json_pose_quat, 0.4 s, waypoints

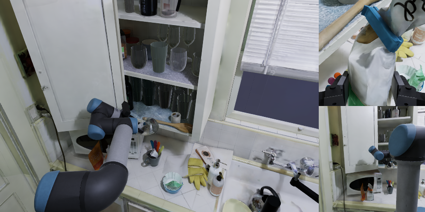R 485 -188 400, -3 -75 -66, -100 5 -1, 44. Camera -410 -16 1192, 78 -24 -58, -30 -96 1
{"arm": {"position": [0.485, -0.188, 0.400], "rotation": [0.296, 0.624, -0.663, 0.289], "gripper": 0.044}}

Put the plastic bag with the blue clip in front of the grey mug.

{"arm": {"position": [0.464, -0.142, 0.188], "rotation": [0.315, 0.591, -0.692, 0.270], "gripper": 0.005}}
